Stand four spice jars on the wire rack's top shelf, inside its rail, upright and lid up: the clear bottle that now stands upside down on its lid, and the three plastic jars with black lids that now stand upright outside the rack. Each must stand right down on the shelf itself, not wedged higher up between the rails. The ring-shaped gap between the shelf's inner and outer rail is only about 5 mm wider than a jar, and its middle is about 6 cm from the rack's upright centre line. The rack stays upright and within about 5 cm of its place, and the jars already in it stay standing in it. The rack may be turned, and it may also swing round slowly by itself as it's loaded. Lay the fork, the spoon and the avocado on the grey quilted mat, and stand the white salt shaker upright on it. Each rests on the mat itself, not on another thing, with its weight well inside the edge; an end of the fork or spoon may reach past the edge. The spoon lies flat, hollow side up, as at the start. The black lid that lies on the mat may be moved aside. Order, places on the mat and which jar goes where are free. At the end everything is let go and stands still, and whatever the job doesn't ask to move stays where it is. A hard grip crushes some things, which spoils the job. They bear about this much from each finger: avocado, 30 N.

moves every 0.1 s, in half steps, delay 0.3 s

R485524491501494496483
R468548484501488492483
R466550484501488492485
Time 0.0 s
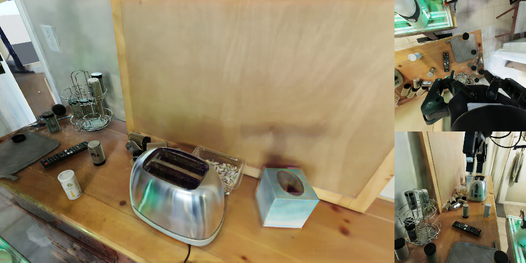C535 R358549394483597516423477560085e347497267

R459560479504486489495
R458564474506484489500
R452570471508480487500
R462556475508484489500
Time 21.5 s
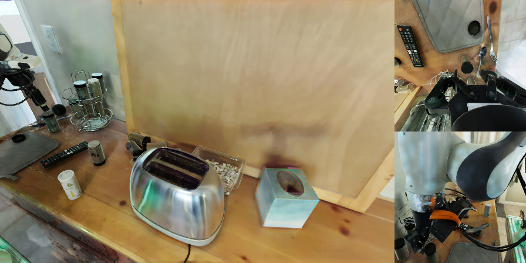C535 R343605438511598515420500560069e362491324

R508556501
R508536499
R507520495
R507508495
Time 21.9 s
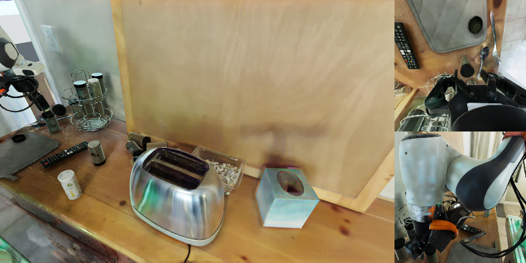C535 R343613440511598515420500560069e364492329

R507504495
R507502495500500498460
R507502493500500498460
R507502493500500498460
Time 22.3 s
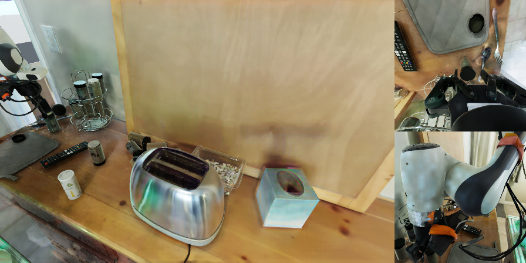C535 R343615440510598514420500560069e365493331

R505502493500500498460
R503500494500500500460
R503500494500500500460
R503500494500500500460
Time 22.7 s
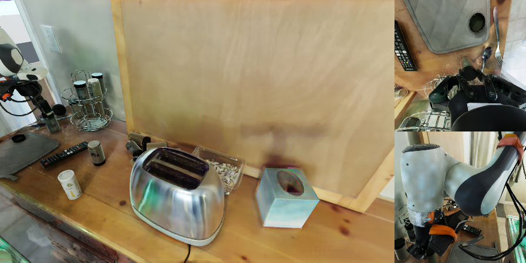C535 R343615440511598514420500560045e365493331

R503500494500500500460
R503500494
R503500494
hold
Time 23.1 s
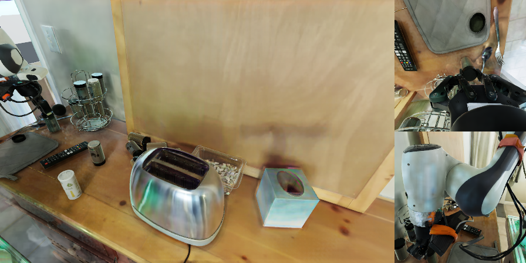C535 R344615440511598515420500560045e365493331

hold
R500468498
R501434496498502500490
R506390489498506500490
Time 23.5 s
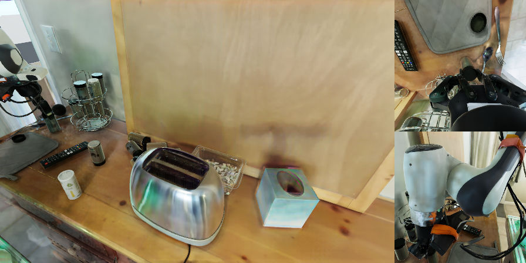C535 R344615439511598515420500560045e365493329

R513352484498508500490
R516328480498510500490
R521322475498512500490
R529326473498516500490
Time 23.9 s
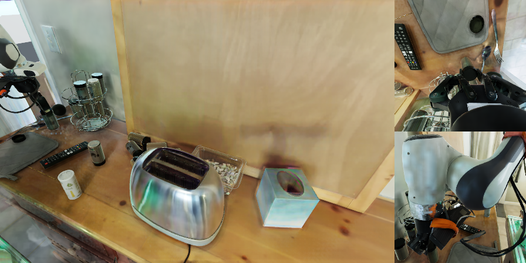C535 R345603438512598514423500564045e361491322

R535332474496516501490
R560352480496520501490
R581368488495524503490
R593412502495524505490
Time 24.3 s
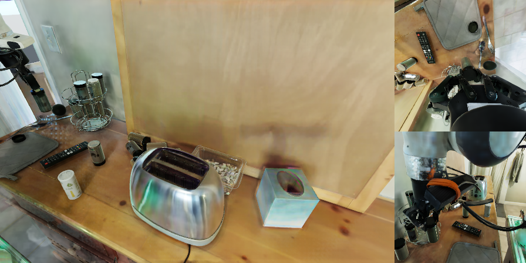C535 R350578433515598514430501571045e356489309

R589450512495520505490
R576480516493516507490
R562492517493512507490
R539494519493508505490
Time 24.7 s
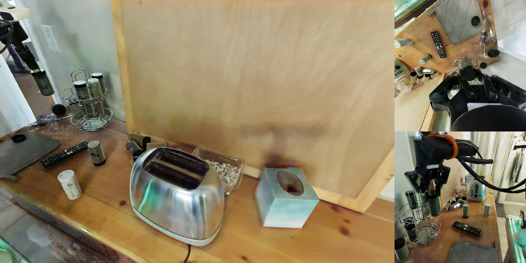C535 R363565432517598513439501579045e355488304

R528498525495504505490
R519500530495502503490
R519502532
R518502534
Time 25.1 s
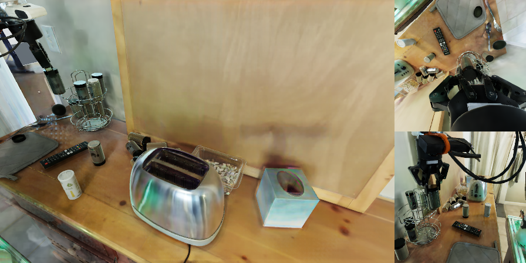C535 R372565432516598510444501583045e356488306

R520502534
R522500536496502499490
R522500536
R520500536
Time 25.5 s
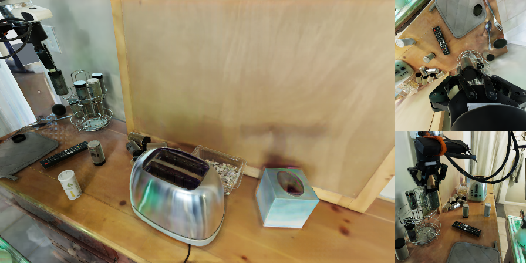C535 R373566434516598509445501583045e358488309

R516498533
R513496529
R510494526
R508492522
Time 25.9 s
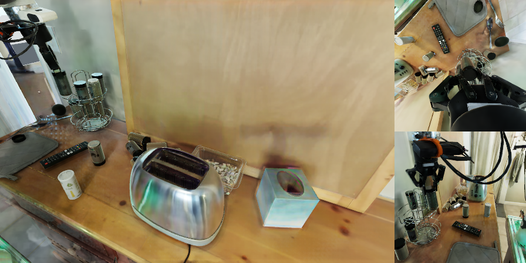C535 R375568436516598509445502583045e359488311

R508492522
R509492520
R505494517
R502498511
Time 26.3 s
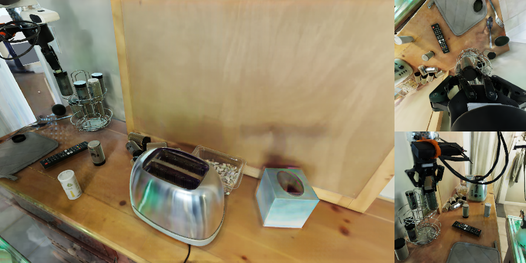C535 R376567437516598509445501583045e360489312

R499498506
hold
R496498497
R497498495
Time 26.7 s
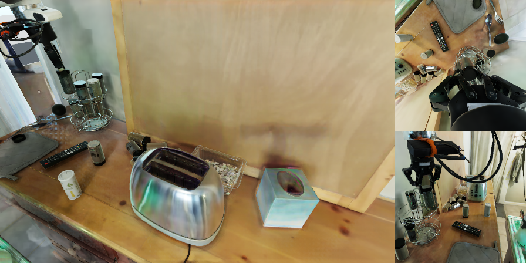C535 R377567439516598508445502584045e361489314

R499500496
R501500496
R503500496
R503500496
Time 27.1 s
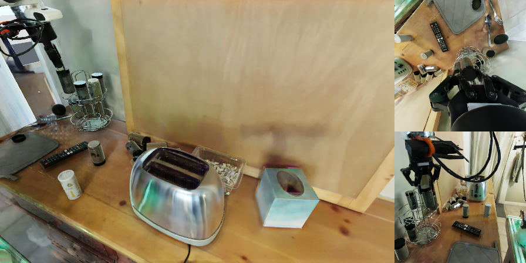C535 R376567439516598508445502584045e361489315

R501500496
R501500496
R501500496
R501500496
R501500496
R501500496
R501500496
R501502496
R501502496
R501502496
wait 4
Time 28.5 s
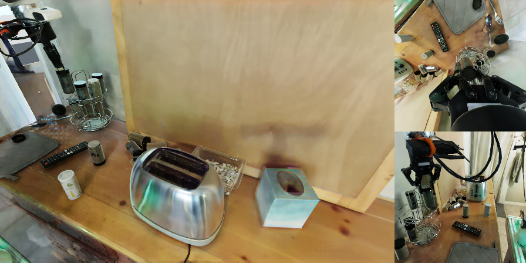C535 R376567439516598508445503584045e361489314

hold
R499506504
R497512506
R495516507
R494518509
R494514511
R493510515
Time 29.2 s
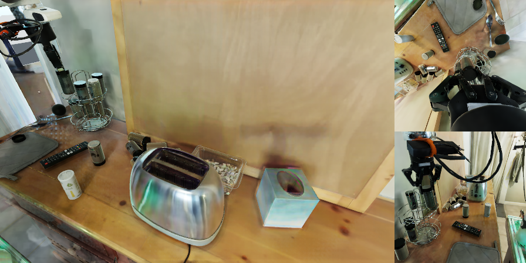C535 R376568438516598507445503584045e361489314

R493506515
R495506515
R495506515
R495506515
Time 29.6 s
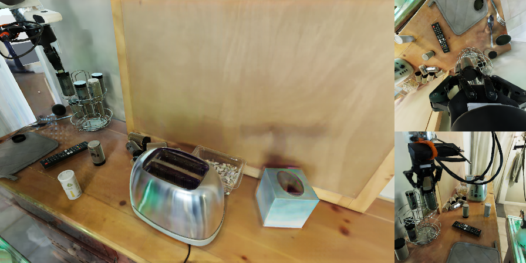C535 R376568438516598507445503584045e361489314

R494506513
R494506511
R495510507
R497514506
R498514502
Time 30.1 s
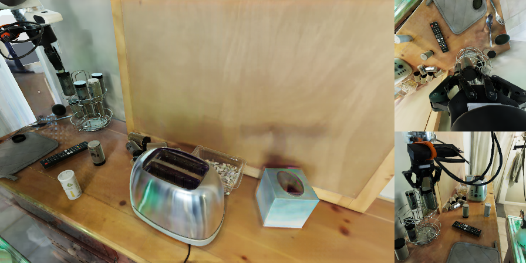C535 R376569439516598508445502584045e361489315

R500516500
R500516498
R498516498
R498516498
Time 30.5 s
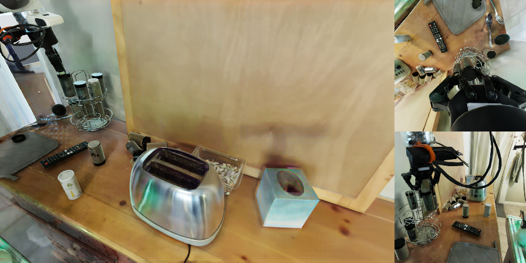C535 R376571440516598508445502584045e362489316

R498518498
R498516498
R500516498
R500518498
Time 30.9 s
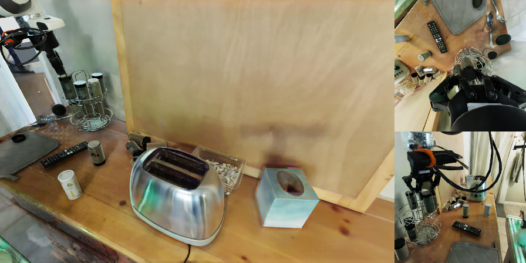C535 R376574439516598508445502584045e362489316

R500516498
R498518498
R498518498
R498516498
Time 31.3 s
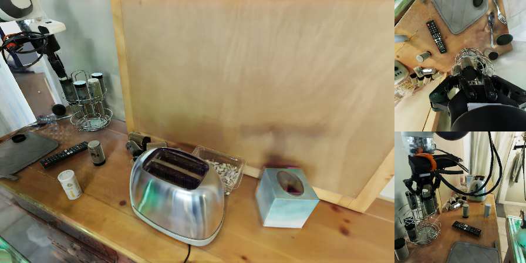C535 R376576439516598508445502584045e362489316

R498510498
R498508498
R501508496
R501508496
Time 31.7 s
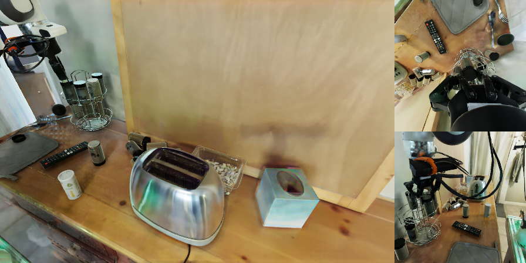C535 R376578440516598508445502584045e362489317

R500500500
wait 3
R500500500500500500514
R500500500500500500511
R500500500500500500511
R500498500500500500506
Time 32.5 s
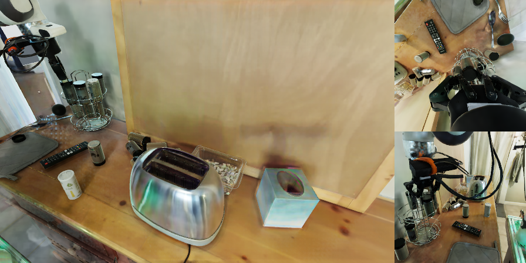C535 R376578440516598508445502584045e362489317

R500496502
R500494502
R502494502
R502494502
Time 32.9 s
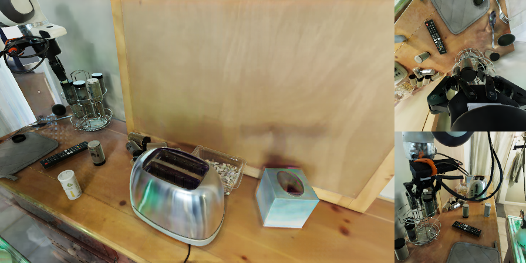C535 R376579439516598508445502584056e362489317

R502494502
R502494500
R502494500
R498460500
R496428497
R470432509500510500514
R444450520498520500514
R428476528496524499511
R420506537496526499500
